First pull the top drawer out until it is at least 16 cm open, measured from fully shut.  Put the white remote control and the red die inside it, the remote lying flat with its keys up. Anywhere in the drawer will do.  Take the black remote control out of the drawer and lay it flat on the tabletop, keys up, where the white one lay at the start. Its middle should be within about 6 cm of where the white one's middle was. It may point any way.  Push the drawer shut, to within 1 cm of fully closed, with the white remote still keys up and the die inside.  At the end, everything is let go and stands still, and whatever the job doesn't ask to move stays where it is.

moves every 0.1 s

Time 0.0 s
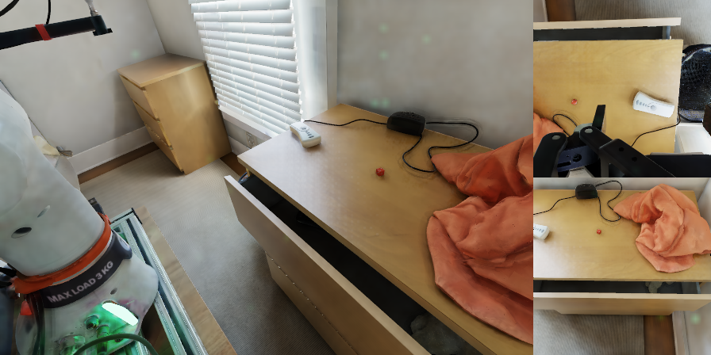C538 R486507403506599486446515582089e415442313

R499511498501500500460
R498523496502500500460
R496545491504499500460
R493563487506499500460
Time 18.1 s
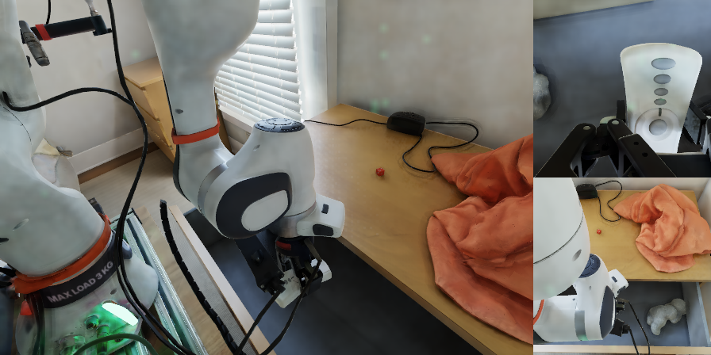C538 R502634320498600492455507589056e475466325

R516607498511498497490
R512591501508498498490
R509575502505498499490
R508553504503499499490
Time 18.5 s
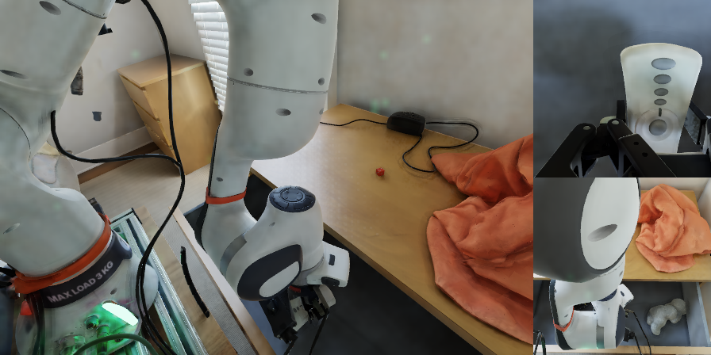C538 R503659319498600499454501589056e494491326

R508536504
R507520504
R506510503
R504504502
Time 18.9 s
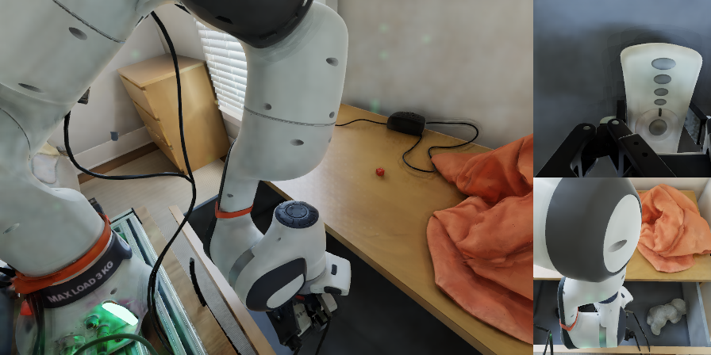C538 R504666320499600499454500589056e497499327

R503502501
R502501501
R502501501
hold
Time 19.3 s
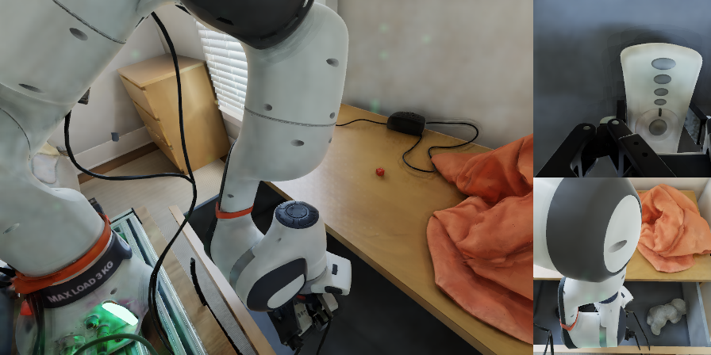C538 R505666320499600500454500589056e497500327

hold
hold
hold
hold
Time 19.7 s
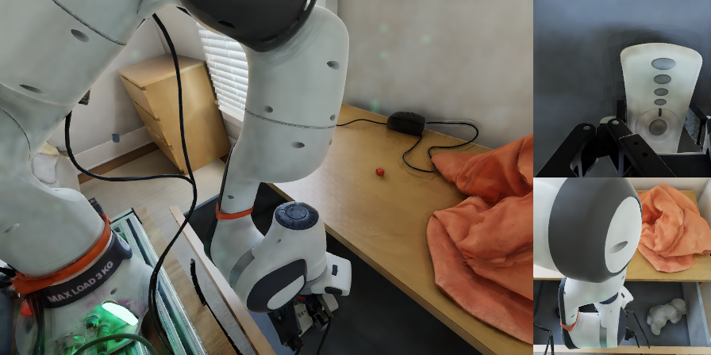C538 R505666320500600500454500589056e497500327

hold
hold
R500500500500500500527
R500500500500500500527
R500500500500500500527
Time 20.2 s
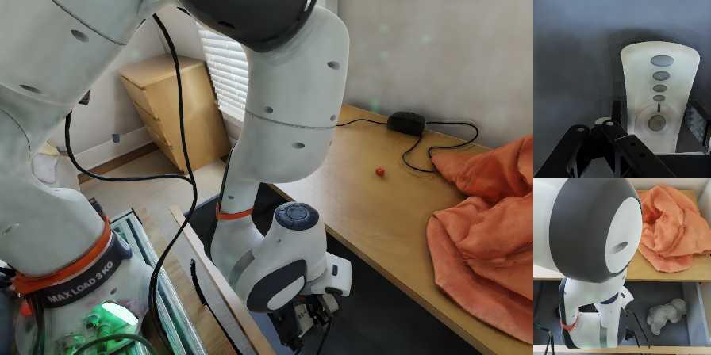C538 R505666320500600500454500589068e497500326

R499500500500500500519
R499500500500500500510
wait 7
R499489500
R499478500
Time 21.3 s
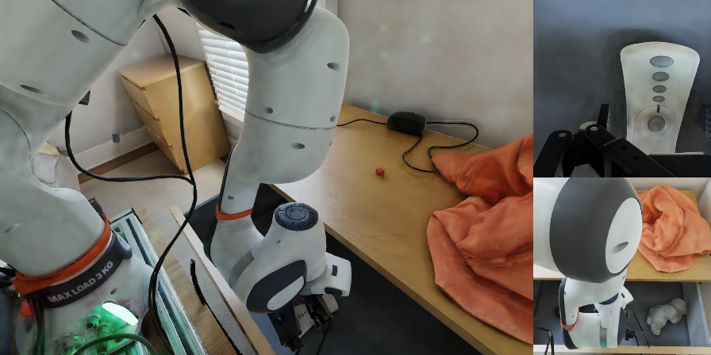C538 R505666320500600500454500589083e497499326

R495460505
R491443510499501500500
R482437525498517498500
R473437539497532497500
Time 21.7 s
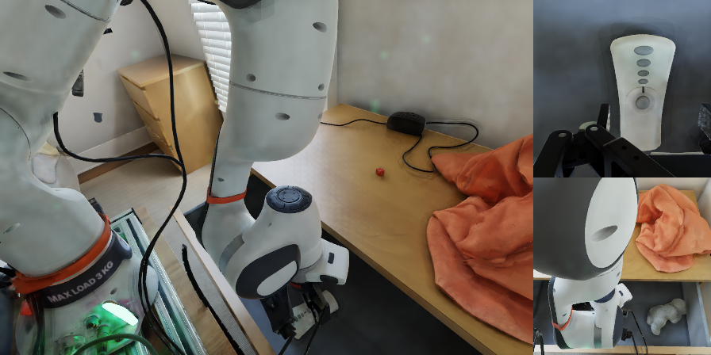C538 R505655323503600501462500592083e492490329

R461449556496543496500
R453460569496548496500
R448474574498546496500
R448484573500543496500
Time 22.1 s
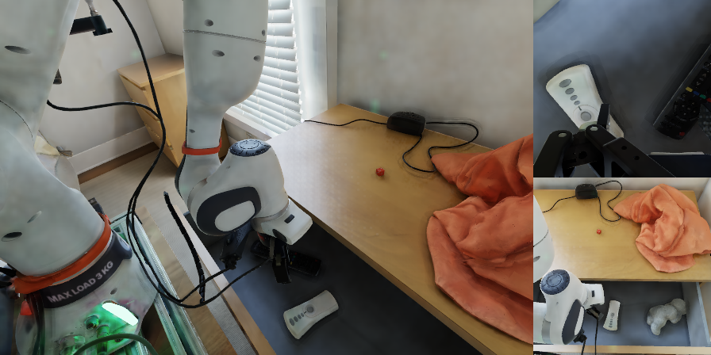C538 R493646343506600496507503600083e479480347

R453494565501538496500
R459501558502535496500
R475513546502526496500
R489525538502519497500
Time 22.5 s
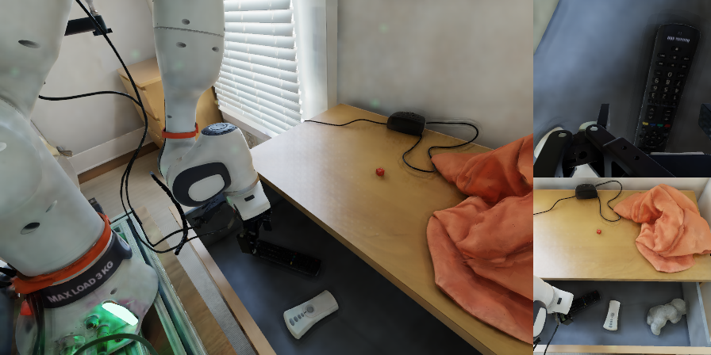C538 R480646360509600496538501592083e467481361

R505540528501511498500
R515551521500507499500
R517549515500504500500
R515543511
